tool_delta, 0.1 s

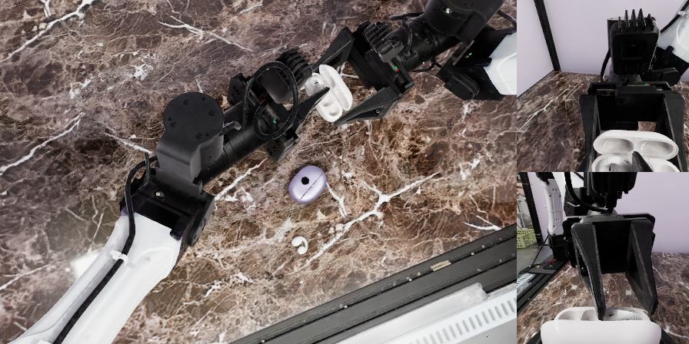R 87 577 211, -85 0 -52, -52 2 85, 68. L 65 552 217, 78 18 59, 60 1 -80, 31. Camera 757, 0 98 19, 100 0 0

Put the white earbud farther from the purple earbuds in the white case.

R500500500500500500459 L508499484500500500499
